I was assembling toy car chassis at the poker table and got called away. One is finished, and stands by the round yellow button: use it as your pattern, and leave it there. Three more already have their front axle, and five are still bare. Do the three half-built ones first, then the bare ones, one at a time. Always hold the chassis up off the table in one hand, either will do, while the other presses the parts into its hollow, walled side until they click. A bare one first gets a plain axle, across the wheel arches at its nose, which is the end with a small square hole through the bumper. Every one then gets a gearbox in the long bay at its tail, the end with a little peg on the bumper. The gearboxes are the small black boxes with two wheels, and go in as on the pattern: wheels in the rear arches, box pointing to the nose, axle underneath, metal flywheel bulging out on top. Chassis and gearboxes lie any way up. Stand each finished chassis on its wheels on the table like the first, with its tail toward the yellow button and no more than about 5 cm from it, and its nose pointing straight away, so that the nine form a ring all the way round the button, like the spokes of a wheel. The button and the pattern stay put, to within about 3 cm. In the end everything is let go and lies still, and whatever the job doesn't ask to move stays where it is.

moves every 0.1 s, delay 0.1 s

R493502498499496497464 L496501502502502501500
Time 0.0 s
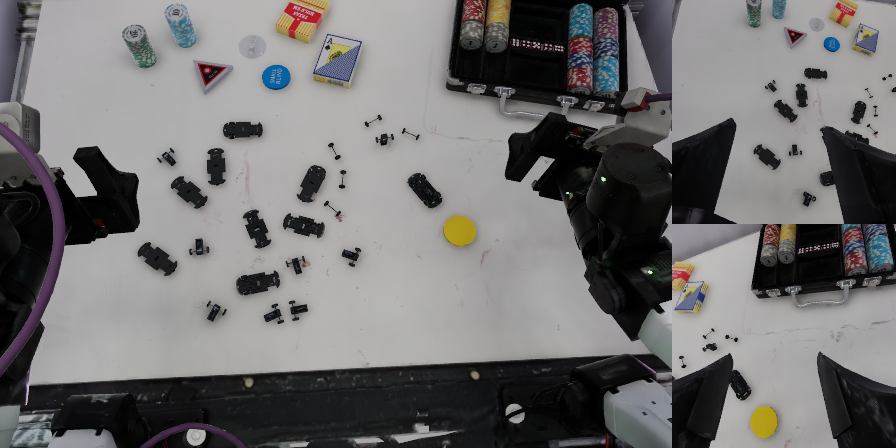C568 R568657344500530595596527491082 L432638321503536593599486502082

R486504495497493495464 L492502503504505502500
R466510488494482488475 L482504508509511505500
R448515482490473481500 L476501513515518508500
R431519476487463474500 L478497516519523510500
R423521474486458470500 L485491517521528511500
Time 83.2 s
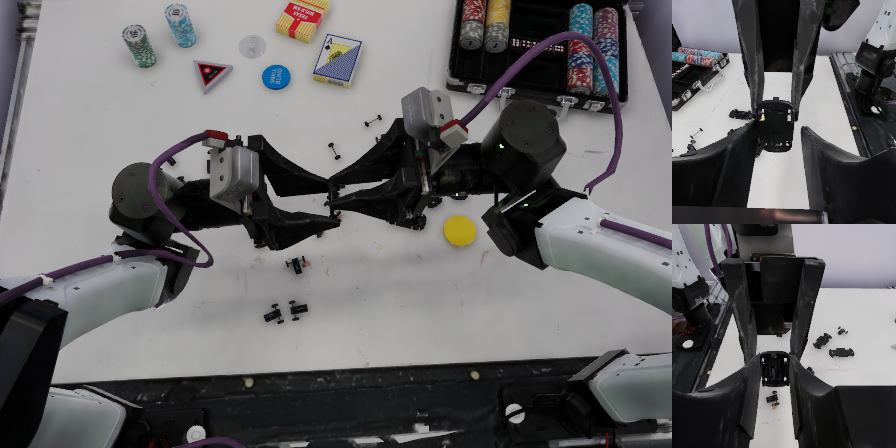C568 R499641318400495494494500600028 L499649317599489509509499400042

R547534494469529480490 L458515516483484514510
R547545493461536475490 L460523520479481518500
R545562495453541471490 L461538528470476524500
R545578497446544468490 L459545538465471529500
R545585496443546466490 L454552543460465533500
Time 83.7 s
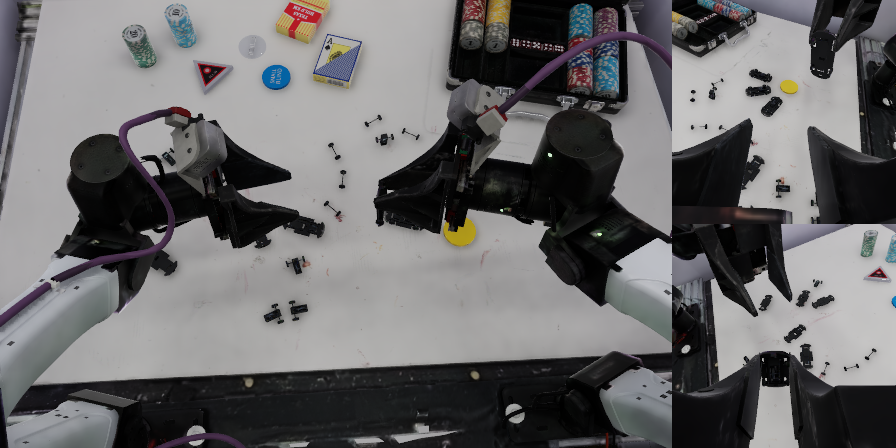C568 R516651319410528534542534584028 L484654327592516535538477411051

R545579492444546467490 L449558542457462537500
R546566492448547468490 L447565539454460539500
R546561491450548469490 L444567537452459540500
R546562489450548468490 L443563535453459540500
R546561485451548469490 L445557532454459540500
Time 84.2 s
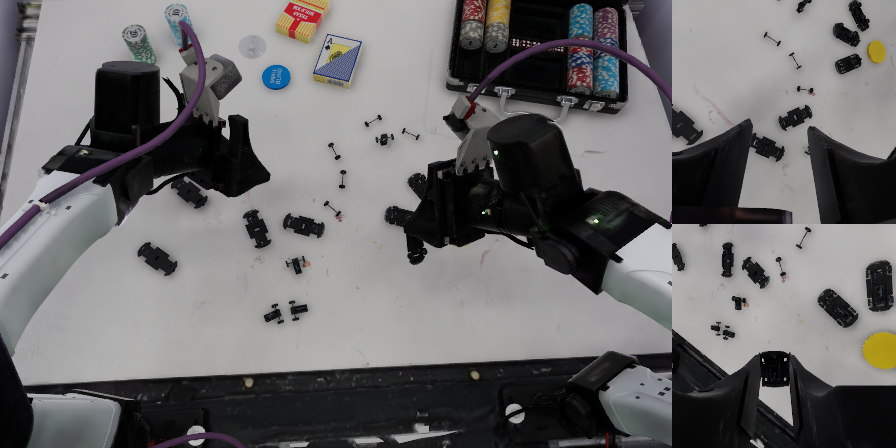C568 R527671319448575541585542530028 L469672344558567547580465451051

R544557483454546470490 L448552528457460538500
R542552481458544472490 L451549522459462536500
R537545482465537476490 L458543512466468530500
R532539483471532480490 L464537505471472525500
R524528485480523486490 L473526495480481518500
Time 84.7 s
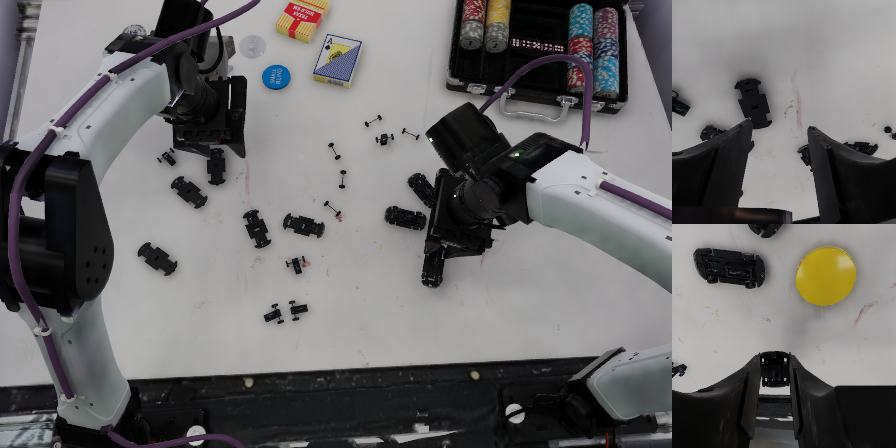C568 R539691317492599512596511473028 L456692358511597521599489499051

R517519488487515491490 L482515493488487512500
R510514491493509495490 L488510493494493507500
R507513494496506497490 L492507499497496504500
R506514494496504497490 L494510502498497502500
R506515494496503498490 L496512503498498502500
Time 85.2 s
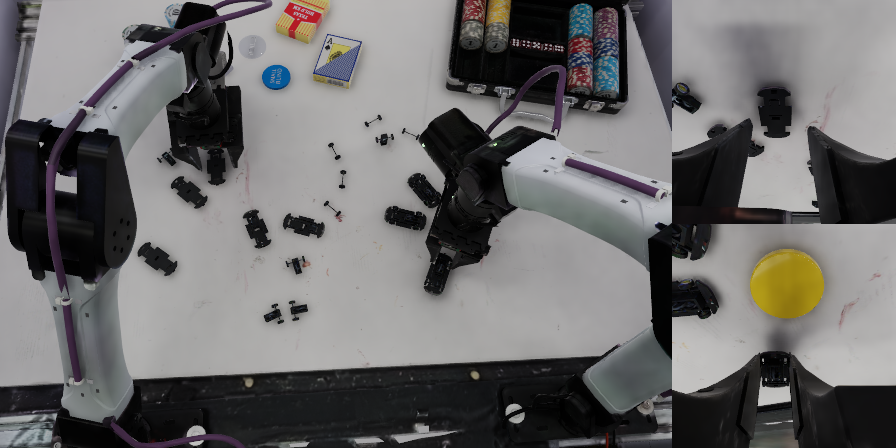C568 R540697317498600505593504463028 L453698356501599511600498509051

R508512492496503497490 L497509503
R508509490496503498490 L497504504
R509507489496503497490 L497500505
R510507488495503497490 L497500506
R511507487495503497490 L497500506
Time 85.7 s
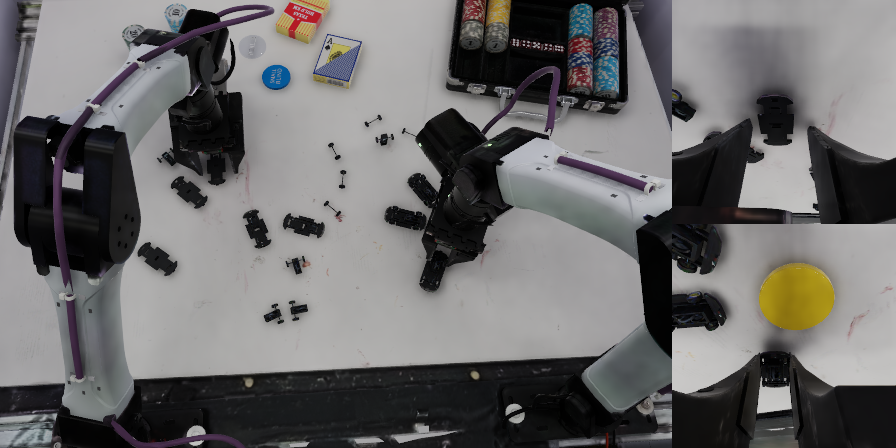C568 R540698318498600506593505462028 L452699356501600509600499509051

R511507486495502497490 L498500505
R510506487495502497490 L498499504
R507504490496501498490 L498499503
R504501495 L499499503
R502500497 L499500502
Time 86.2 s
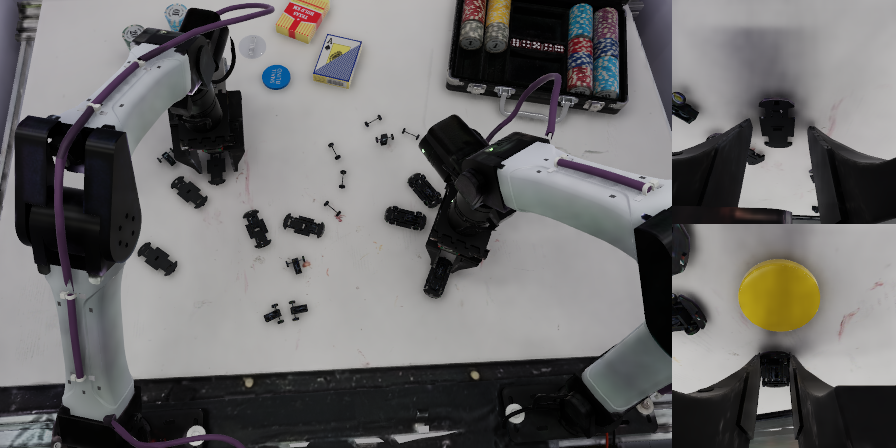C568 R542700315499600503592502460028 L452699357500599511600499510051

R502500497
R501500498
hold
hold
hold
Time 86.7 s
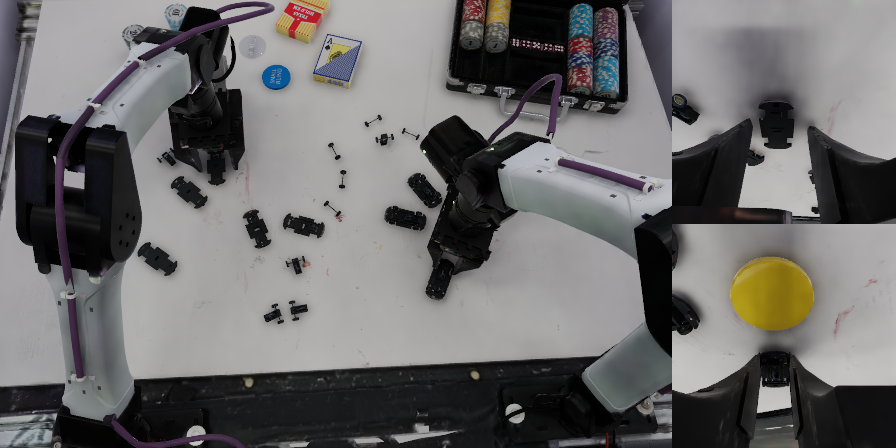C568 R542700315500600502592501460028 L452699357500599511599499510051

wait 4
R499500500500500500520 L500500499500500500460
R499500500500500500520 L500501499500500500460
R499500500500500500519 L500501499500500500460
L500501499500500500473
R498490503504500502500 L500501498500500500473
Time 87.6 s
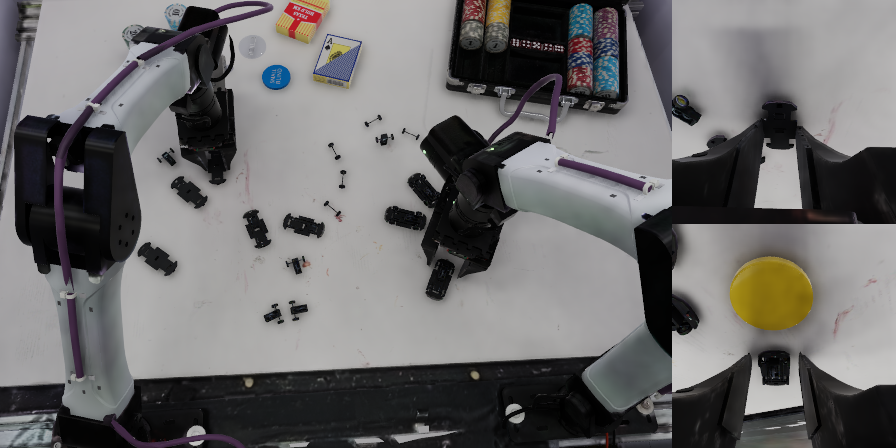C568 R542700315500600502592501460047 L452699357500599511599499510028

R496481507508500504500 L500501498500500500473
R494474507508498504500 L500495500501500500490
R494467508507497504500 L500489501503500499490
R483466516507481503500 L501481500503500499490
R472465526507466502500 L501474499503501499490
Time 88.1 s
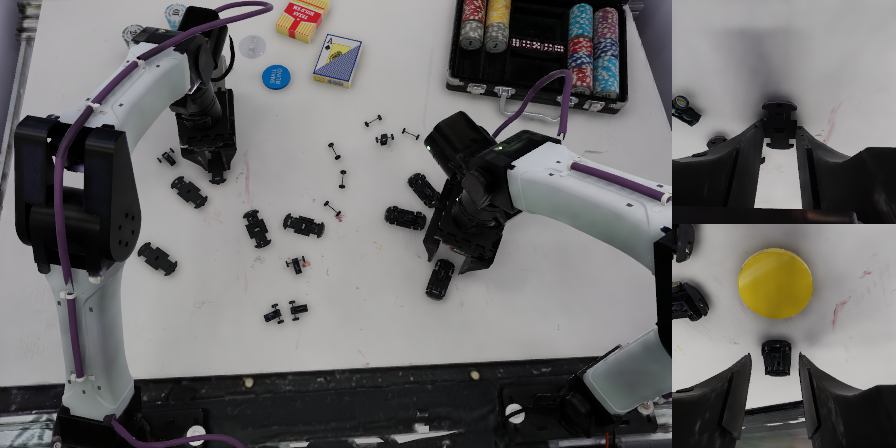C568 R542695315499600505592503462047 L452699358500599511599499510028

R457470538509447502500 L509455491511508493490
R450481540508435500500 L517436482518515487490
R450492537507428499500 L529420469530527477490
R451496537507424499500 L543412469541537469490
R450496538508422500500 L552419467547544464490
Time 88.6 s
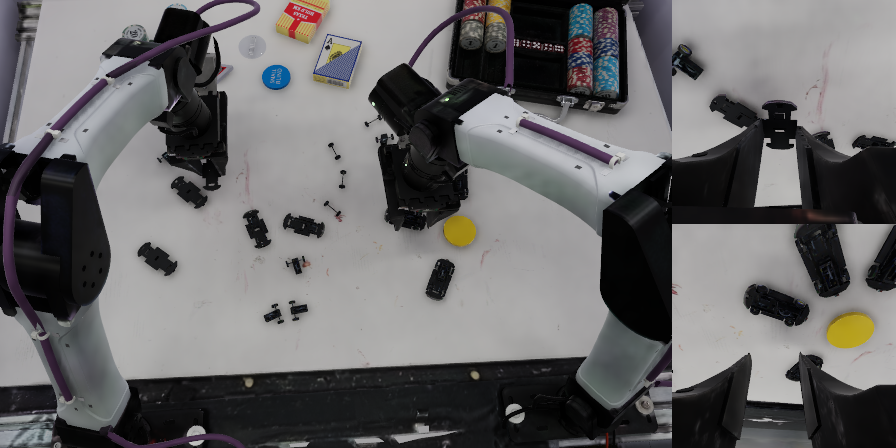C568 R524690331492599509595505530047 L454683346515595527599485496028

R447496540509421501500 L558426469550548462490
R448499538508424501500 L561432470551550462490
R451502535507427501500 L562433467552551461490
R458507529506438501500 L562430464553552461490
R464510525504447502500 L559426460555552460490
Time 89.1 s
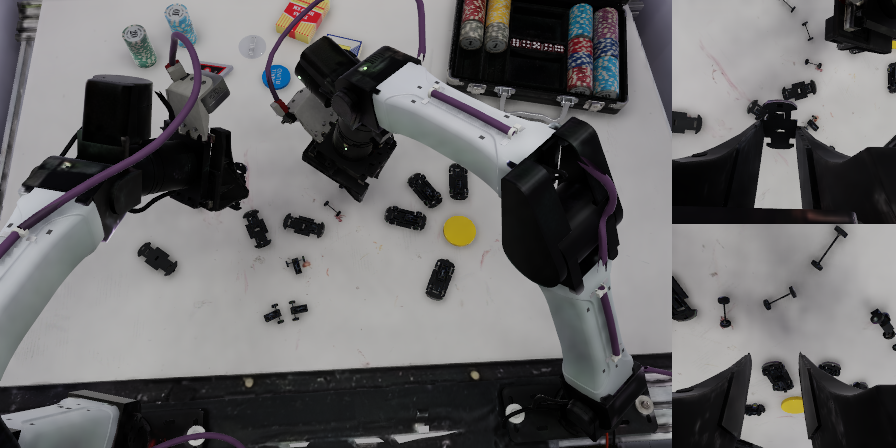C568 R506693346486599507541499591047 L472665330568555548571464439028

R474510515503463502500 L552427462552548464490
R480507509502475503500 L545431462549544467490
R485501502501485503500 L535440467541535474490
R485494501501490504500 L528450469534529479490
R485492501502493505500 L520462475525522486490
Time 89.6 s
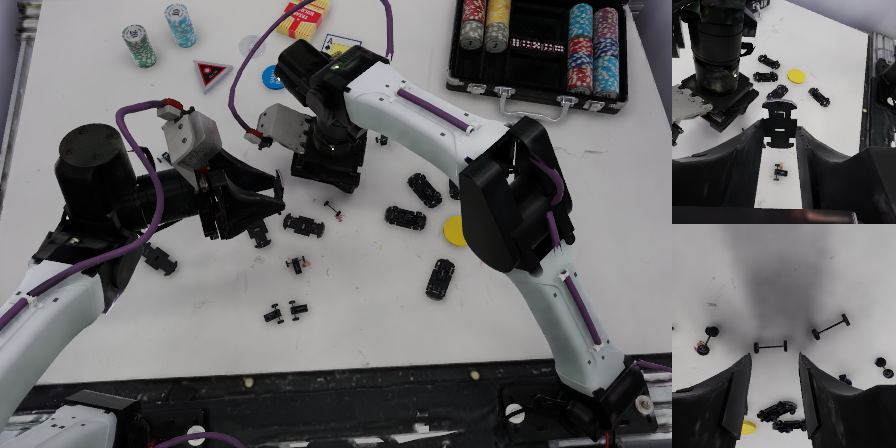C568 R503699350486599503513499599047 L485648320596506528528485405028

R485492500501495505500 L514473480517516491490
R486493500501496505500 L508482484512511495490
R486493500501496505500 L506489487508508497490
R487493500501497505500 L505496489504506498490
R491495500501498504500 L504498491502505499490
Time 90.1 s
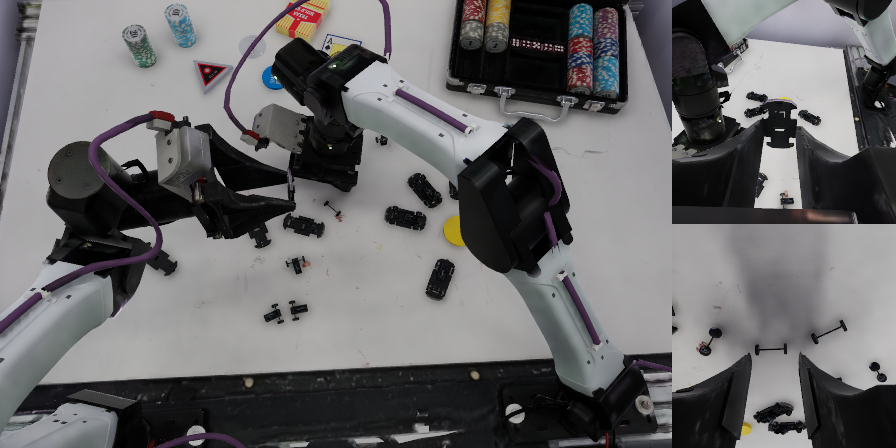C568 R501697350484599503510499600047 L488641318598495517517498402028

R495497501 L504500492501504500490
R497497503 L504500492501504500490
R499501503501500500500 L503501494501503500490
R501505502500501499500 L501501496
R502508501
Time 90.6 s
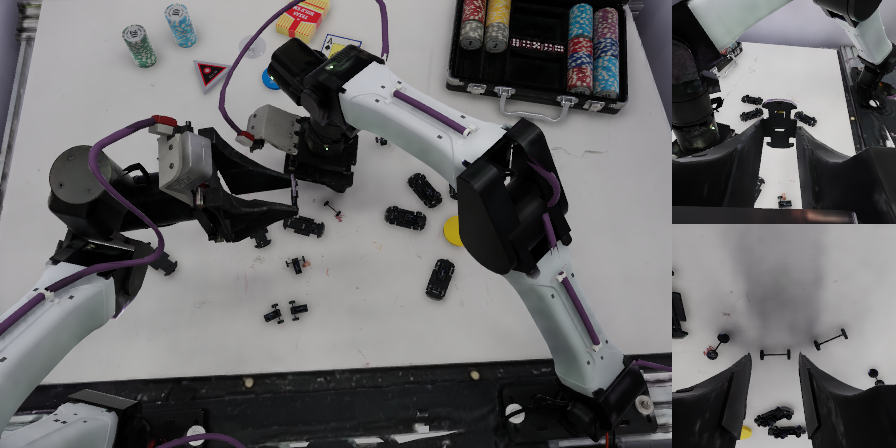C568 R499697349482598502509499600047 L489641316599495514514499401028

R502511500499501498500
R503511500
R503511499498501498500
R503509499
R503507499
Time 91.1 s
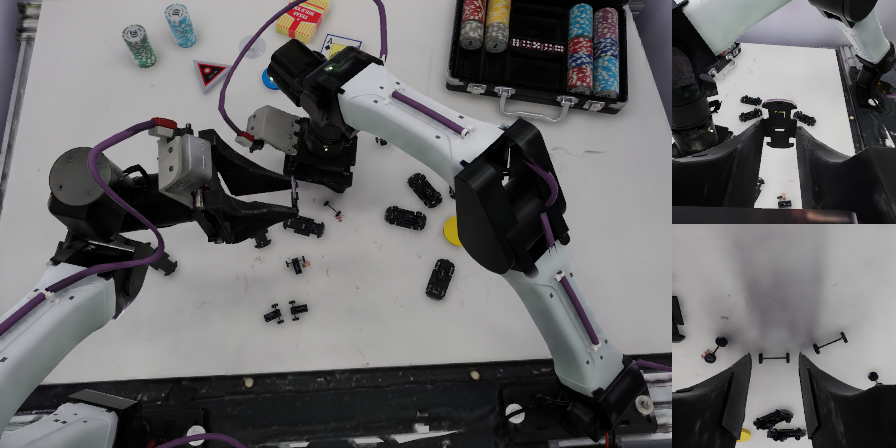C568 R499699350482598502509500600047 L489641315599495513513499401028

R503506499
R503506499
R503506499
R503506499
R503505499
R503503499
R503502499
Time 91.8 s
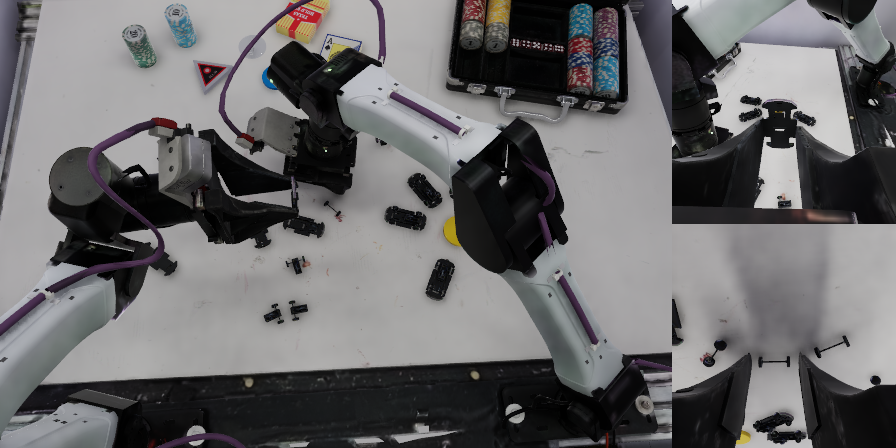C568 R499700350482598502509500600047 L489641315599495513513499401028

R502501499
R502501499
R502501499
R502501499
R502501499
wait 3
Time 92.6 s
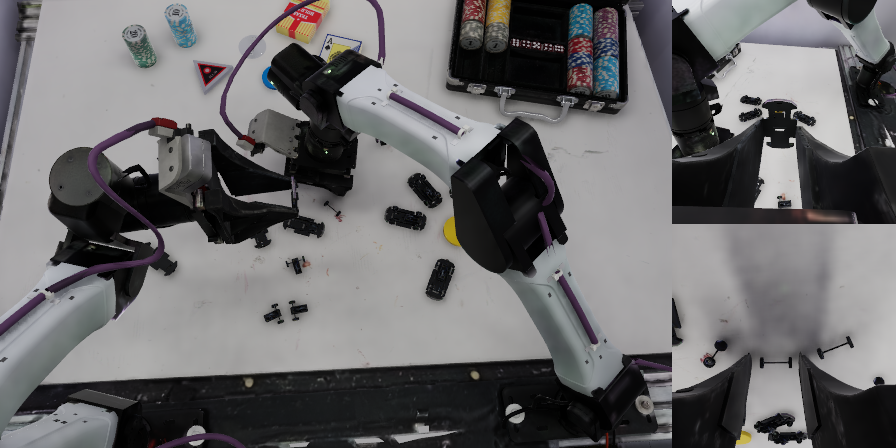C568 R500700349483599501509501600047 L489641315599495513513499401028

hold
R500499500500500499460
R500500500500500499460
R500499500500500499466
R501499501500500500474
R501499501500500500474
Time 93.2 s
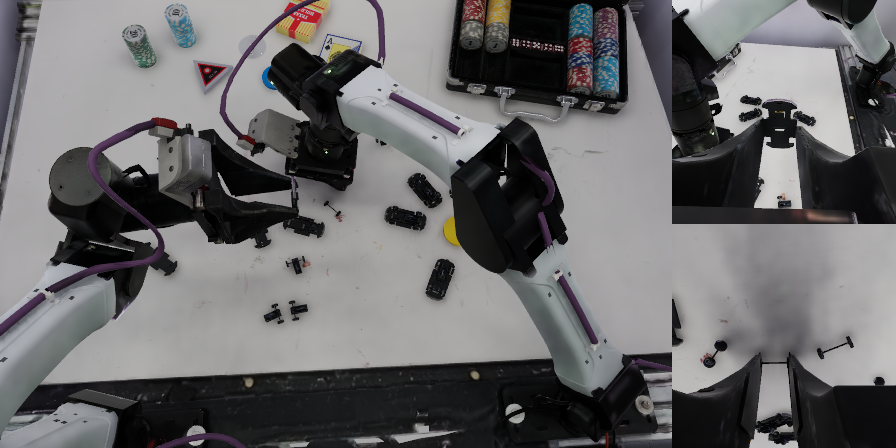C568 R500700349483599501509501600027 L489641315599495513513499401028

R500499501500500500474
hold
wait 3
R499493502502500501490
R498487503503500502490
R499481501503500502490
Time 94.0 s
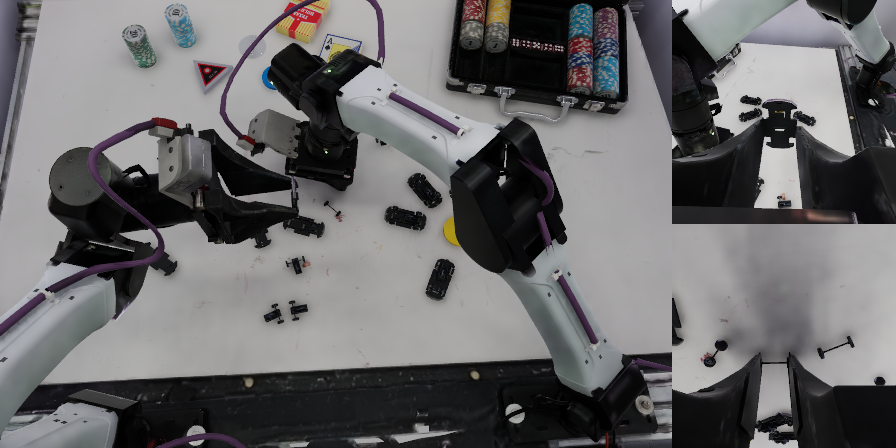C568 R500700349484599501509501600027 L489641315599495513513499401028

R501474499503500502490
R505456491503499510490
R508439485504498518490
R511418472504496535490 L505502500
R508402470507495551490 L509504501500501499490
R504400468508493564490 L519509501501502499490
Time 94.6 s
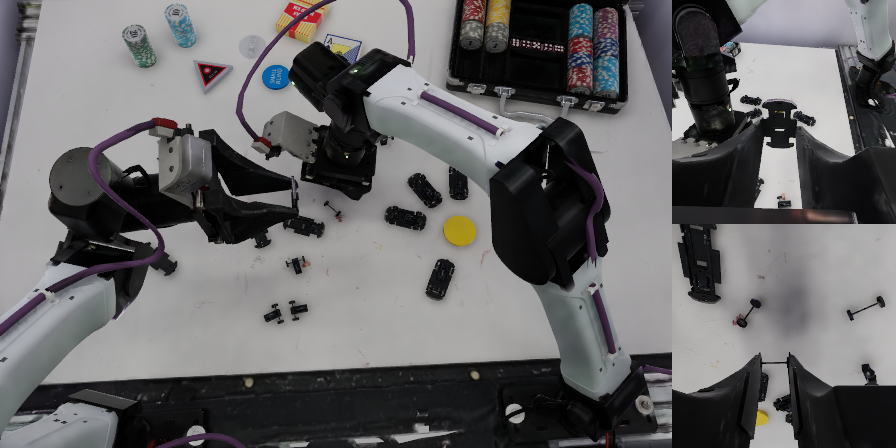C568 R508687339469595497510507599028 L490642315599495512512499401028

R497404468509491570490 L527513504502502498490
R489414466509488572490 L529512505503502497490
R487420462509486572490 L527508507505500496490
R485427465509486565490 L518501509507499496490
R486428468509486558490 L513494509508498495490
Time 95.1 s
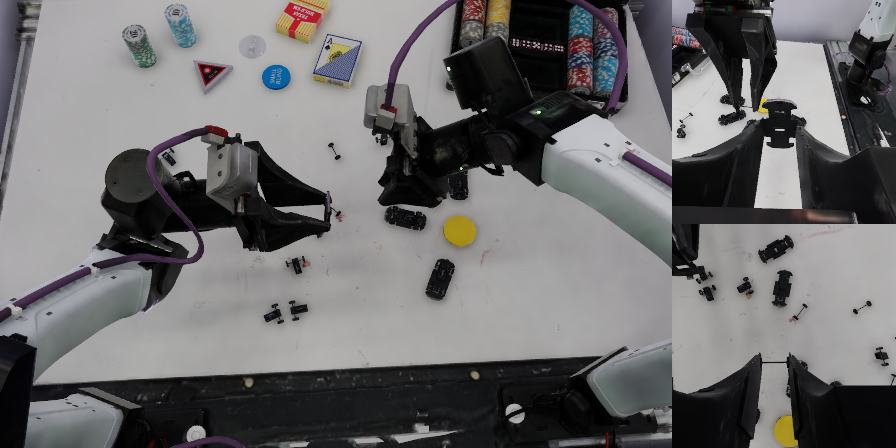C568 R513662325412548500506510599027 L500650315600496506506494400028

R485433476511487547490 L507489508508497496490
R488441479511488539490 L504488507507497496490
R491451481510491530490 L502487506506498497490
R493456483510492524490 L502488506506498497490
R492463486510494518490 L502489505505498497490
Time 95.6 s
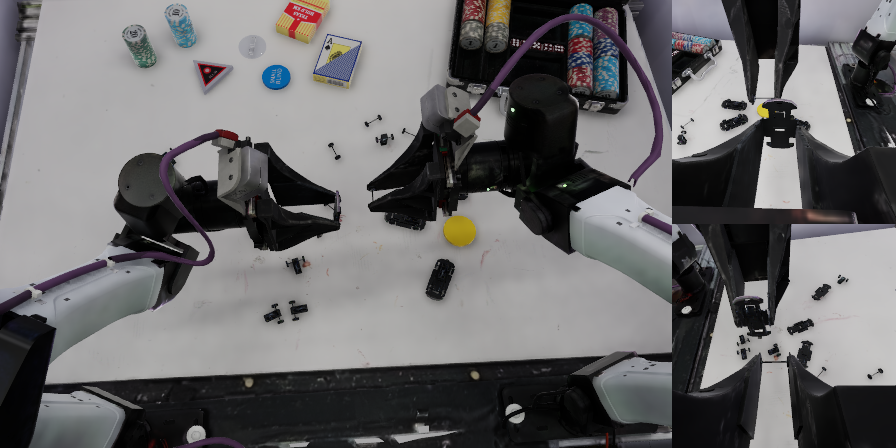C568 R509649320400508496496509600027 L501650315600494506506496400028

R490470488510495513490 L502489505505498497490
R489481490507497508490 L501490505504498498490
R486491489505497505490 L501493504503499499490
R488496492503498503490 L501494503
R489497495503500502490 L501495502
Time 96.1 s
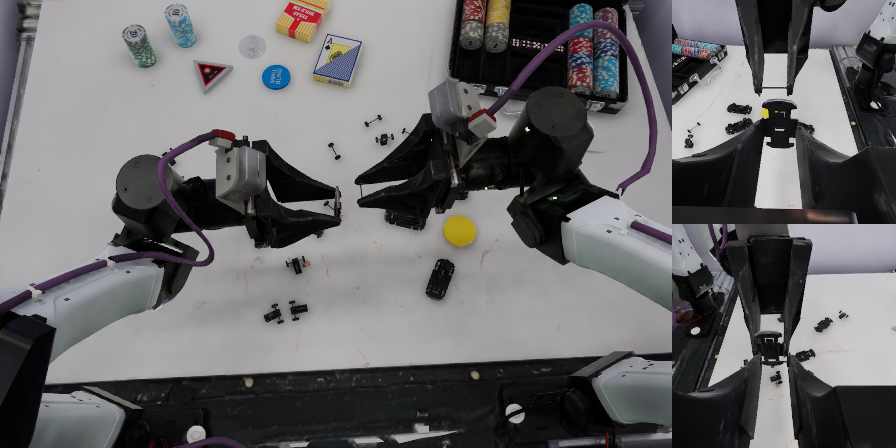C568 R505643317400499491491503600027 L501649316599492508508499400028

R493496498504501502490 L501496501
R496494499504501502490
R498494500505501502490
R498494500504501502490
R498494500504501502490
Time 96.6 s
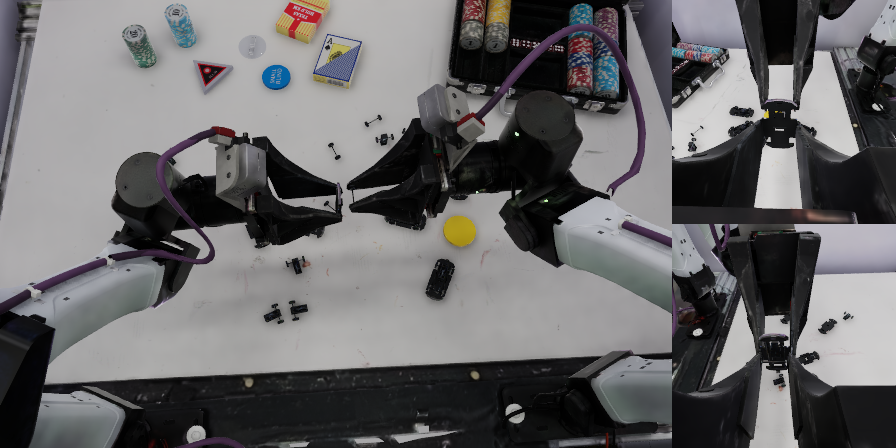C568 R504643317400499491491504599028 L502648317599492508508500400028

R498494500504501502490
R499494499504501502490
R499494499504500502490
R500495499504500502490
R500496499503500501490
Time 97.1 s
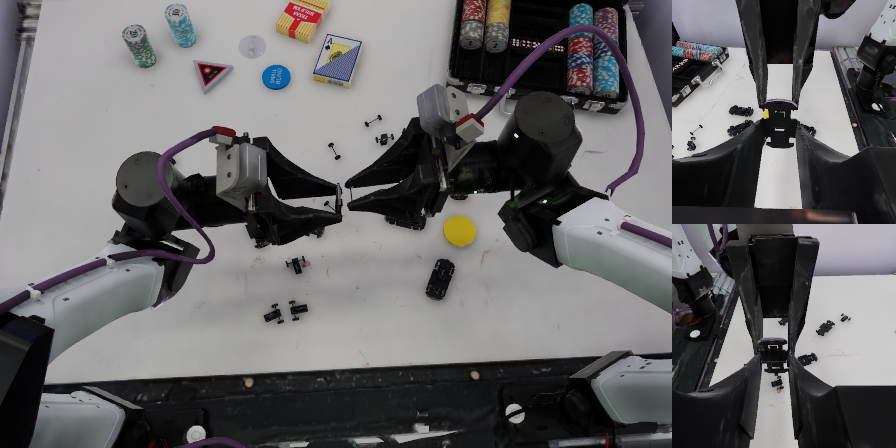C568 R503642317400498492492502600028 L502648317599492508508500400028

R501498499
hold
hold
hold
hold
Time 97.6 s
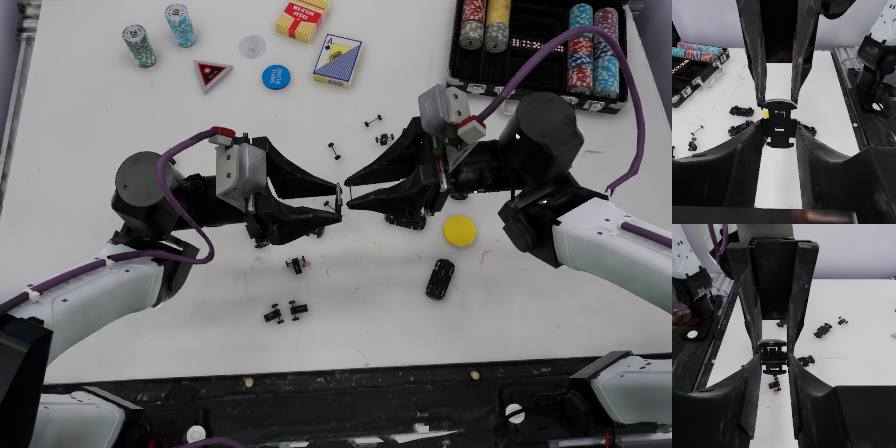C568 R503642317400498492492500600028 L502648317599492508508500400028

hold
R501502499
R500503499
R500503499
R500503499
R500503499
R500503499
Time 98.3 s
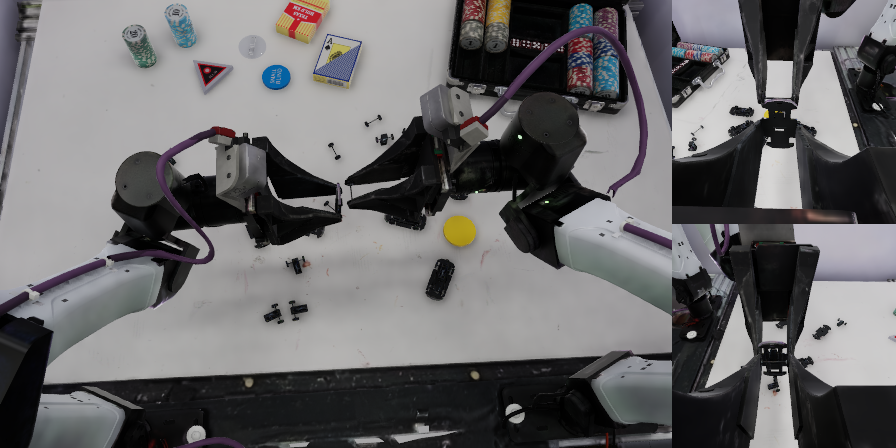C568 R503641317400498492492499600028 L502648317599492508508500400028

R500502499
hold
hold
hold
hold
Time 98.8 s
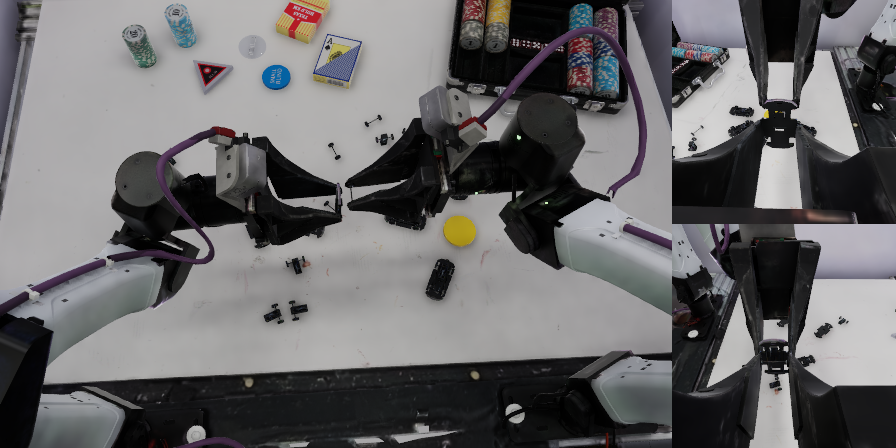C568 R503642317400498492492500600028 L502648317599492508508500400028

R498500500
R496500500
R494500500
R493499500
R492499502
R490499501
R489499500
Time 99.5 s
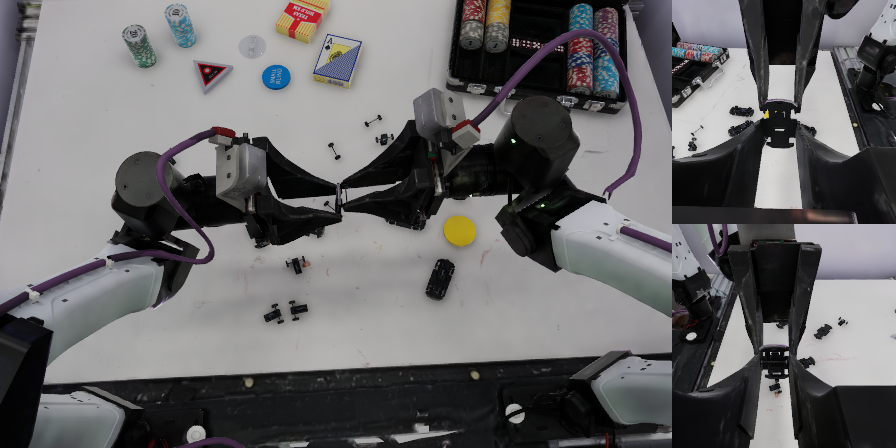C568 R501642316400498493493500600028 L502648316599492507507500400028

R490499501
R491499501
R492499501
R493499501
R494499501
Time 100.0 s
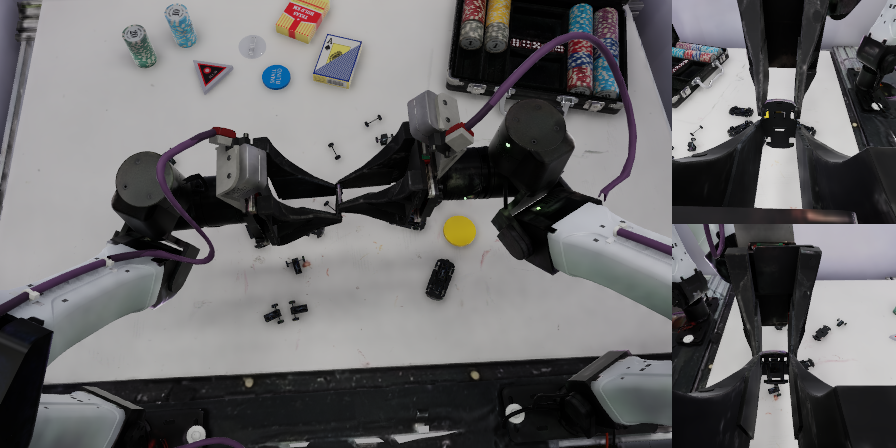C568 R500642316400498494494500600028 L502648316599492507507500400028

R495499501
R495499501
R496499500
R497499500
R497499500
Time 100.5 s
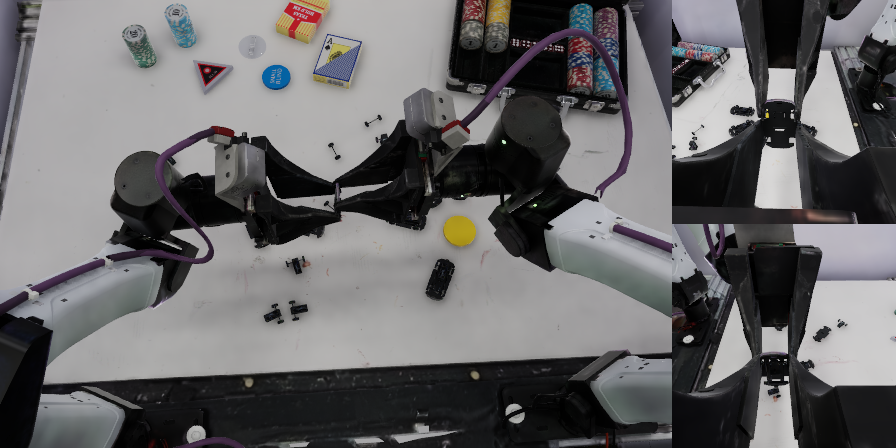C568 R499642317400498493493500600028 L501648317599492508508500400028

R497499500500498500514
R497499500500499500511
R497499500500499500510
R499498501
R501497503
R501497503
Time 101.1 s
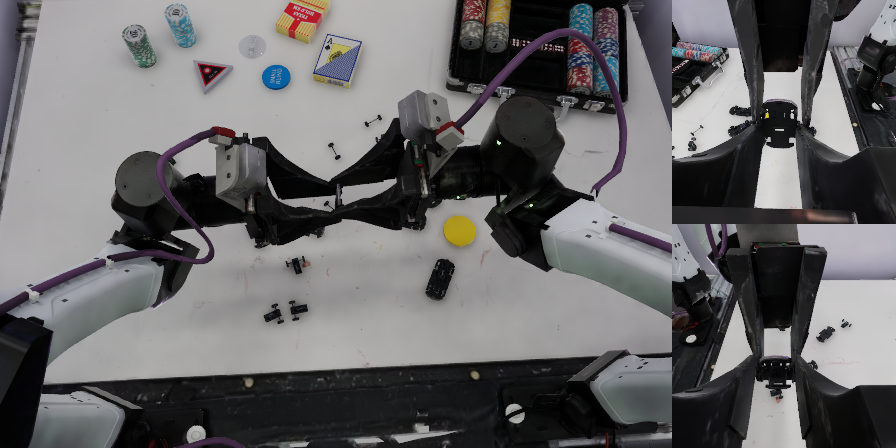C568 R498642316400499492492501600038 L502648316599492507507500400028

R501499502
R502500502
R509501501 L492500501500499500490
R515501500 L484500501499498500490
R518507498501499494500 L462498503498490501490
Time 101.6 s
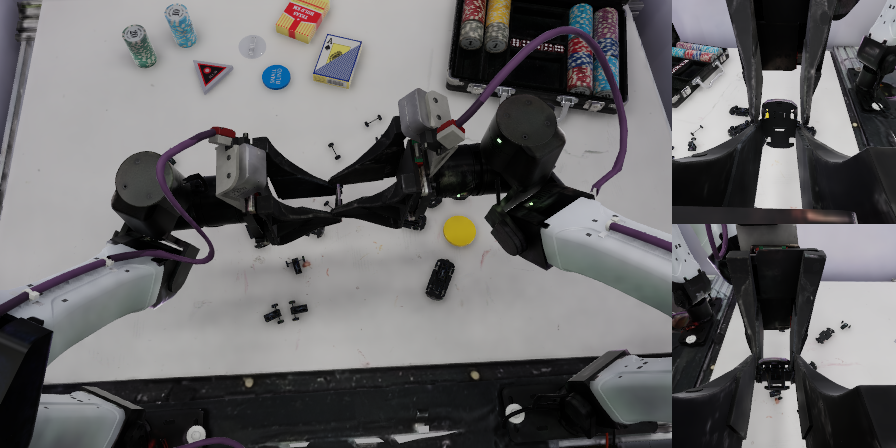C568 R499642317400498492492500600038 L501647317599492508508501400028

R518513493502498489500 L443498503497483502490
R509522484504496480500 L422502504493473505490
R502525481507495475500 L413507505489468507490
R490541476509494463514 L409514508485463508490
R483559469510494452514 L408523510481460507490
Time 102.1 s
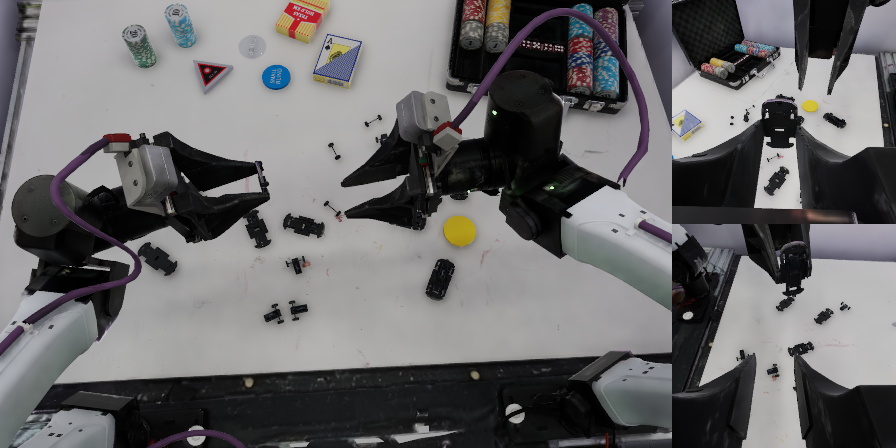C568 R500645315402518489488495599041 L472636320590491543543509410028

R477576465511494441510 L409531511477459506490
R479590467512496433500 L408533514476457504490
R483595471514497429500 L412527514478458503490
R487591475517498429500 L416519513482460503490
R492580482518498435500 L430516509485467503490
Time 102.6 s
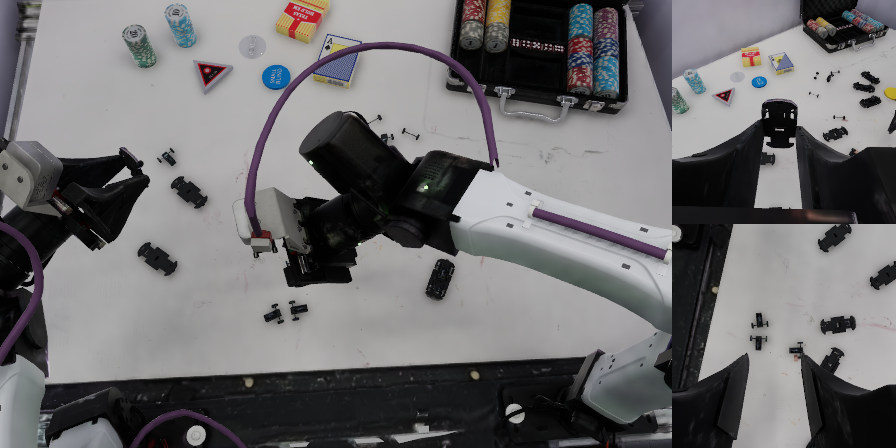C568 R481671299439578484468495595051 L437638325553506585585501447028

R495569486518499440500 L440515507487471503490
R504555492515500452500 L457514505490480501490
R509543496512502461500 L469513504492485501490
R519527500508503473500 L481512502494491500490
R519514502505503483500 L488509501496495500490
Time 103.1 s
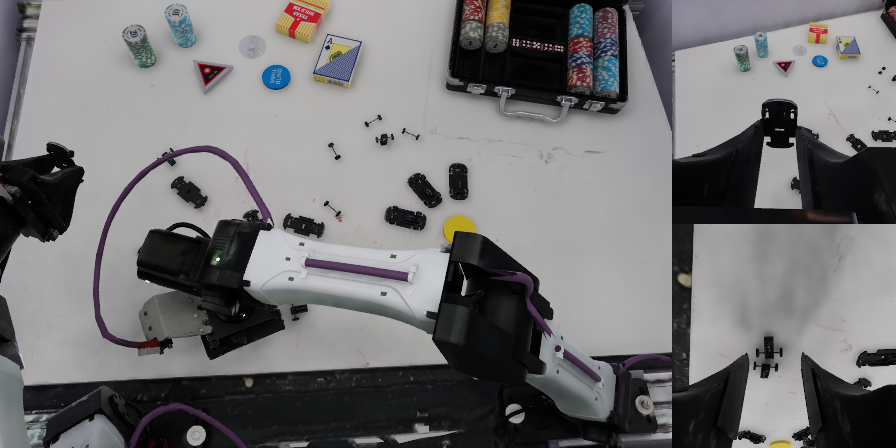C568 R472696293488599497459498591051 L421640326528515595596500472028

R519504503504503490500 L493506501497498500490
R514499502502503494500 L494505501
R511499501502503496500 L495505501
R510499500501502496500 L496505501
R509499500501502496500 L497504500
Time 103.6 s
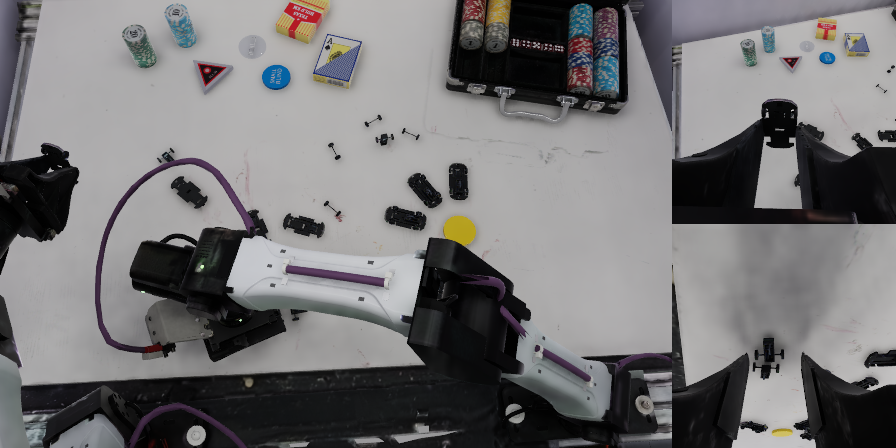C568 R474697294494600500460498592051 L420641327526517595596500474028

R510499500501502496500 L499502500
R508499500501502497500
R506499500
R504499499
R503499499
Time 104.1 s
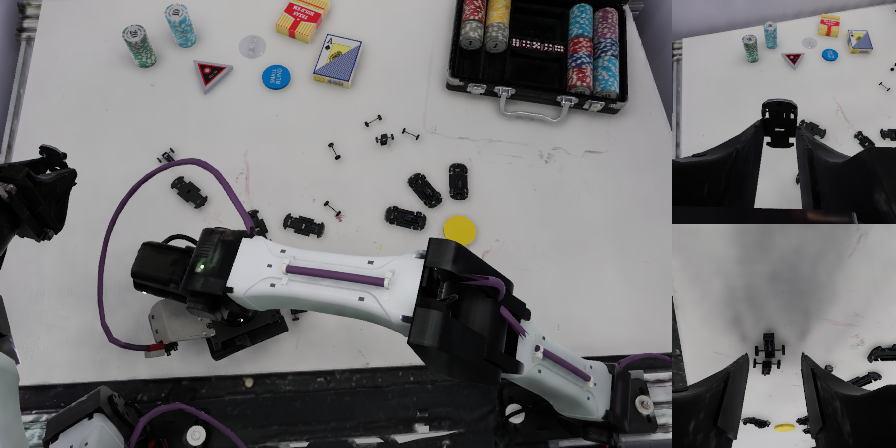C568 R476697294496600501462497593051 L419642327525518595597499474028

R504504499499500498500
R504509498499499497500
R504512498499499496500
R504515498499499496500
R504515498499499496500
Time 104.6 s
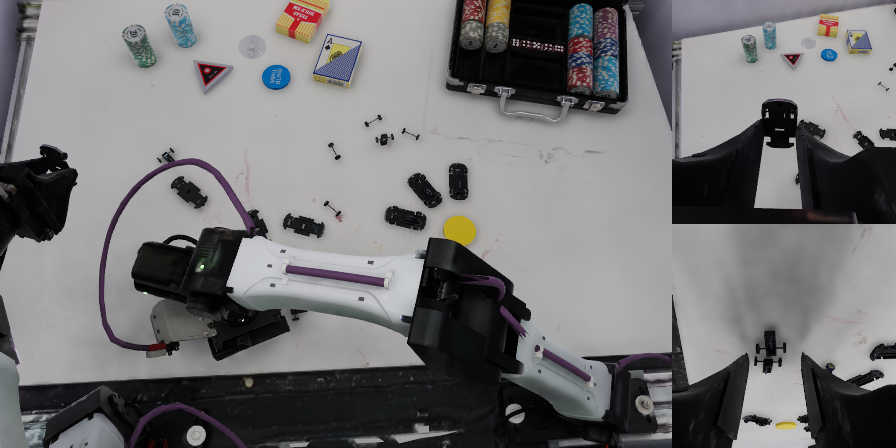C568 R476697294497600501462498593051 L419642327526518595596499474028

R503514498499499497500
R503512498499499497500
R502510498
R502510499
R502510499
R501509499
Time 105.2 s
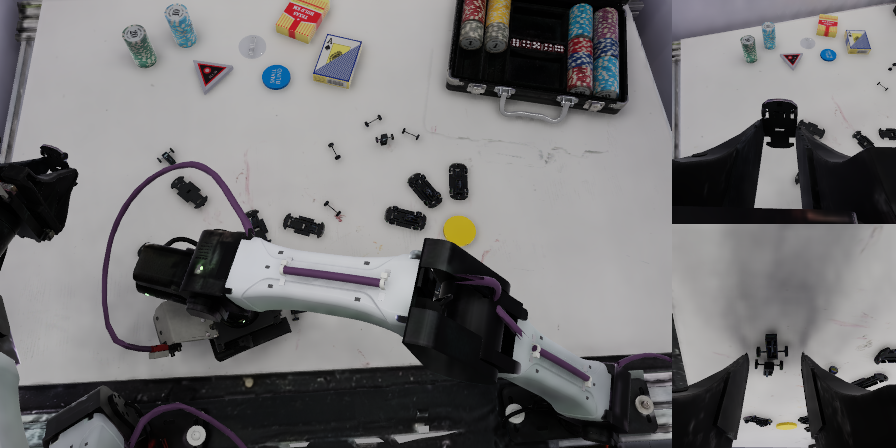C568 R477699294499600501462499593051 L419642327526518595596499473028

R501506499
hold
hold
hold
R499499500500500501460
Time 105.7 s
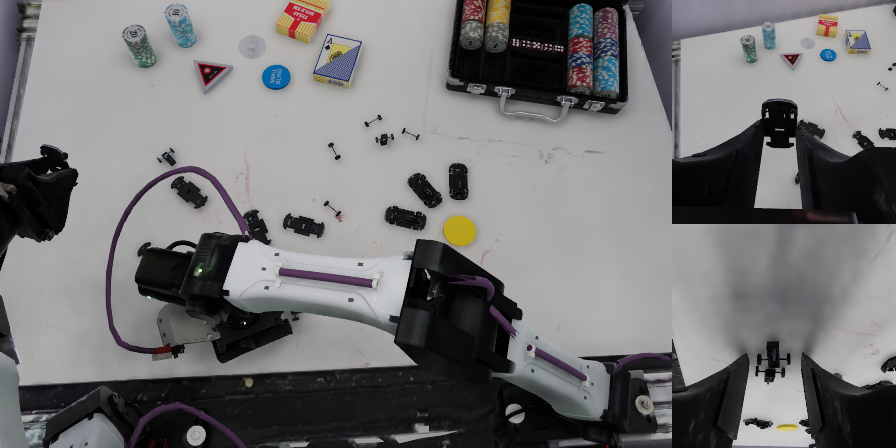C568 R478701294501600500462500593051 L419642327526518595596499473028

R499499499500500501460
R499499499499500501461
R499499499499500501474
R500499499499500500474
R500499499499500500474
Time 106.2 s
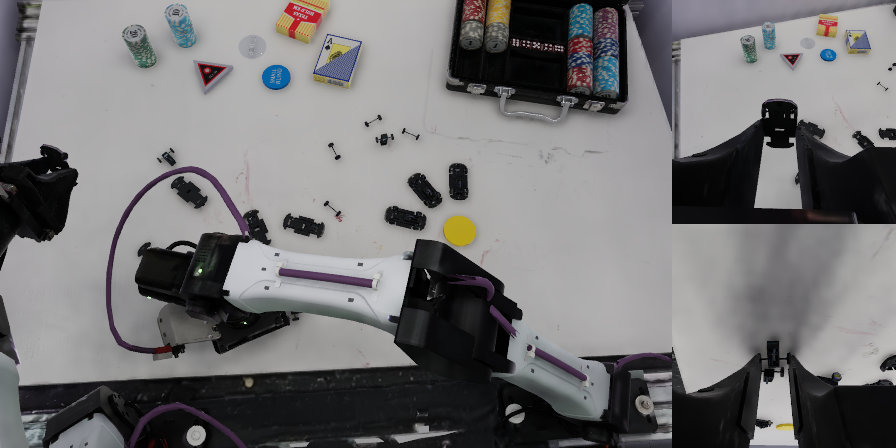C568 R478701294501600501462499593028 L419642327526518595596499473028

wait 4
R497493499500500502490 L508499499501503499490
R496487500500500504490 L516498498501506498490
R498480500500500504490 L539496495503516496490
R500473499500500505490 L559493492505524494490
R508455503498501513490 L583491488507534491490
R517437508497502521490 L593494485508538489490
R526419517495504538490 L598497483507541487490
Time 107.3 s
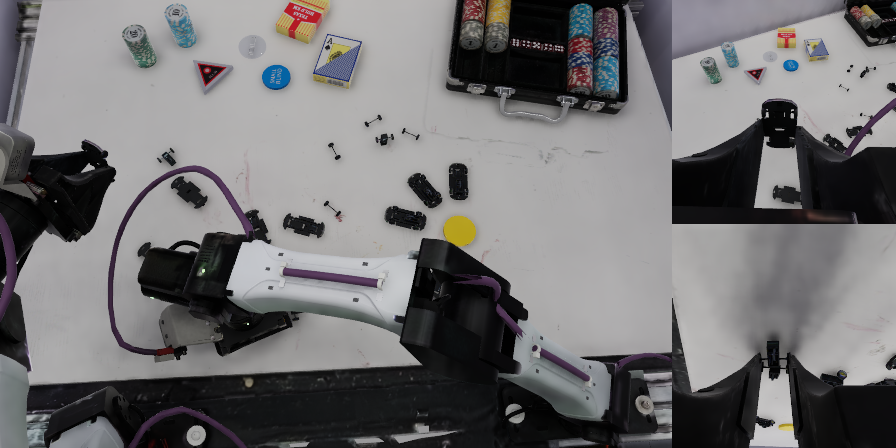C568 R483697292500600496462503592028 L440638325554510584584498446028

R526407529494507553490 L598495483507541487490
R524408536492509565490 L595490484508540487490
R518412538492508570490 L593489485508540488490
R512420535492505572490 L587489485508537488490
R511423531492502571490 L581486484510534488490
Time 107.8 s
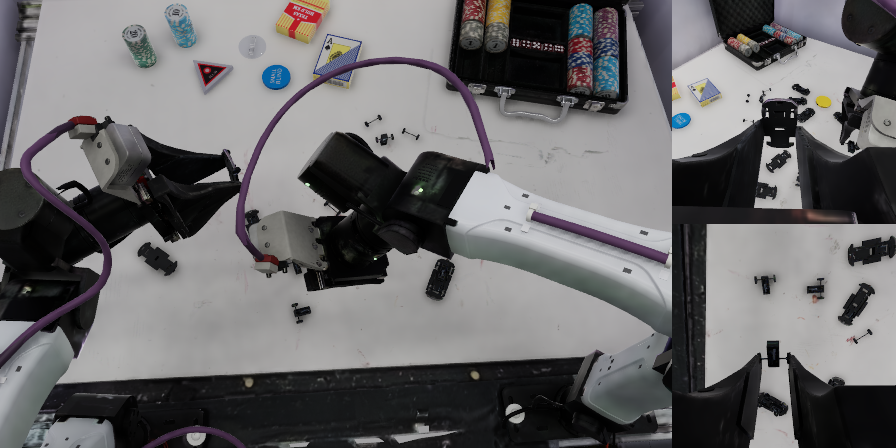C568 R502668304438578491482497598028 L479638321591497542542492410028

R508425527493500568490 L566479484512528488490
R507423524495499565490 L555471486514523488490
R503429517498497555490 L537471489512516490490
R503434512501496547490 L525477491509511492490
R502439508503496538490 L512484493505506494490
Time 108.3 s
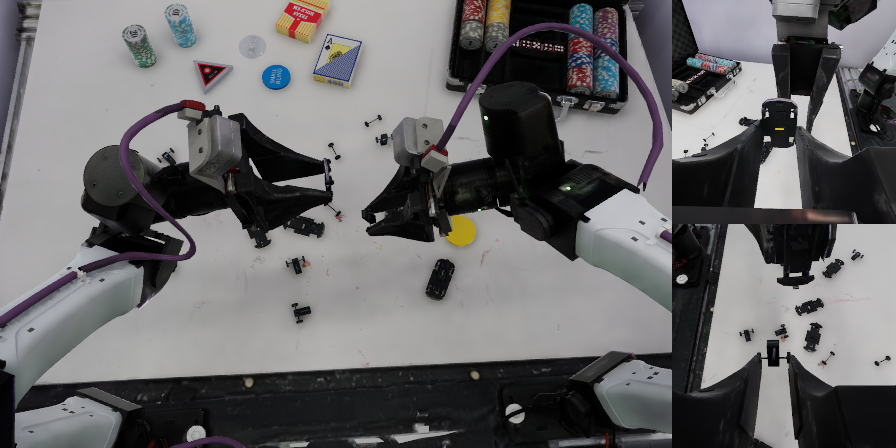C568 R508652314403522494495504600028 L500635318598485512512499401028

R504445507504497532490 L507491494502504496490
R504453507504499526490 L503495495500502498490
R502462507503500522490 L503496496
R498470505503500516490 L503497497
R494474503504501512490 L503497497
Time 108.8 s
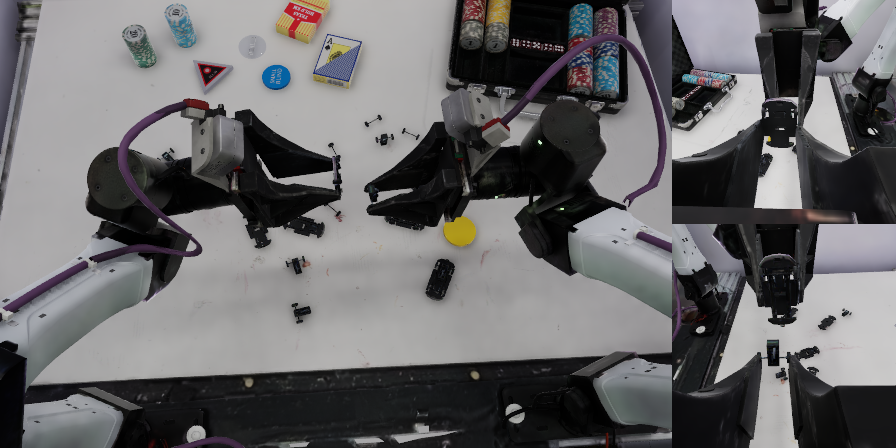C568 R508642316401495491491505599028 L501633317598483509509501400028

R491478503505502509490 L502498498
R488485503504502506490 L502498499
R486490505502503505490 L500498500
R487492507501504504490
R491489510502506504490 L500498501
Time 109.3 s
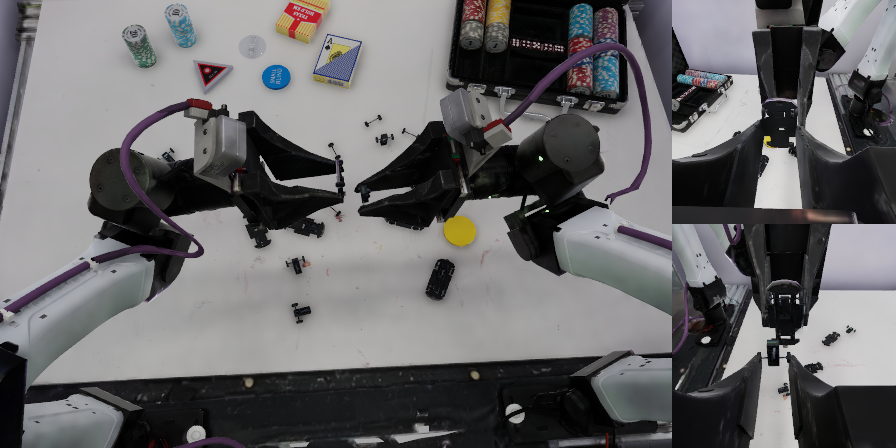C568 R505640314401491488487503599028 L502633316598483507508500400028

R494488511502506504490 L500498502
R496487512503506504490 L500498501
R497488511503505504490
R497488511503505504490
R497488511503505503490
